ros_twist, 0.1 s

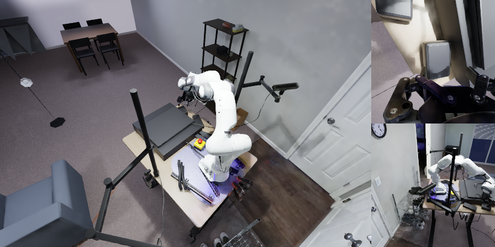R 256 659 101, -29 12 -95, -89 34 31, 87. Camera -542 -226 1141, 47 49 -73, 73 -68 0

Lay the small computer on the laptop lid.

twist: {linear: {x: -0.001, y: 0.003, z: -0.003}, angular: {x: 0.00, y: 0.00, z: 0.00}}
gripper: {position: 0.087}
